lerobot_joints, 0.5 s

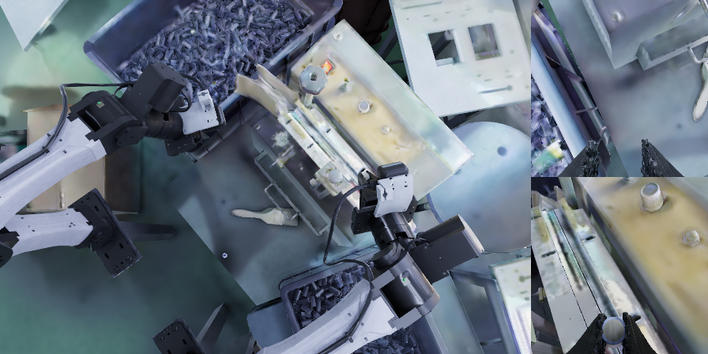R joints -2 127 131 -63 -52 -53, 518 -75 323, 35 78 -53, 91 -41 -1, 13. L joints 10 81 64 -47 14 27, 335 203 223, 45 -18 -87, -36 -93 1, 28. Camera 316 -47 953, 9 13 -99, 81 -59 0
{"right_j1.pos": -2.4, "right_j2.pos": 127.3, "right_j3.pos": 130.6, "right_j4.pos": -62.8, "right_j5.pos": -52.1, "right_j6.pos": -52.8, "right_grip.pos": 13, "left_j1.pos": 9.8, "left_j2.pos": 81.2, "left_j3.pos": 63.6, "left_j4.pos": -46.9, "left_j5.pos": 14.3, "left_j6.pos": 27.0, "left_grip.pos": 30}

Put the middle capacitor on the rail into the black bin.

{"right_j1.pos": -7.2, "right_j2.pos": 122.2, "right_j3.pos": 130.1, "right_j4.pos": -65.4, "right_j5.pos": -41.5, "right_j6.pos": -61.3, "right_grip.pos": 12, "left_j1.pos": -1.8, "left_j2.pos": 85.3, "left_j3.pos": 56.3, "left_j4.pos": -39.5, "left_j5.pos": 11.1, "left_j6.pos": 23.3, "left_grip.pos": 41}
